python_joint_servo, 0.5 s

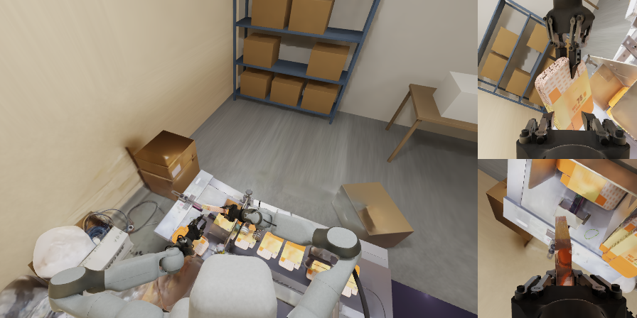R joints 40 52 -90 98 -123 6 5, 574 91 303, 43 74 -52, -84 12 -53, 24. L joints -6 -16 69 -129 -20 34 -26, 511 172 302, 91 -30 -30, -40 -35 -85, 45. Camera -58 -47 1362, 70 4 -71, 8 -100 1
right.servo_j([0.696, 0.914, -1.576, 1.713, -2.148, 0.109, 0.081])
right.gripper.move(0.024)
left.servo_j([-0.111, -0.280, 1.205, -2.257, -0.355, 0.594, -0.457])
left.gripper.move(0.045)

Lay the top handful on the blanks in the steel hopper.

right.servo_j([0.826, 0.990, -1.748, 1.720, -2.651, -0.006, 0.011])
right.gripper.move(0.000)
left.servo_j([-0.220, -0.266, 1.173, -2.258, -0.368, 0.634, -0.223])
